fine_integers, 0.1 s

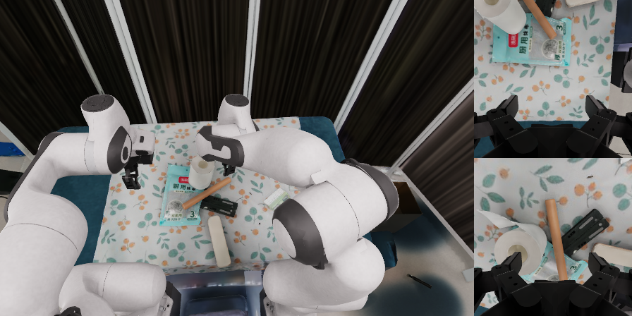R 440 -3 208, -5 17 -99, -88 -47 -4, 85. L 335 252 315, 2 -1 -100, -100 -3 -2, 85. Camera -121 -33 1104, 55 -3 -83, -1 -100 3
43964,-274,20822,-25854,15546,1882,8463,33468,25232,31510,-22582,21825,-341,8488

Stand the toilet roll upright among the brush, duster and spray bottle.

46149,4435,17745,-25783,15717,2449,8454,33463,25231,31506,-22583,21827,-339,8486
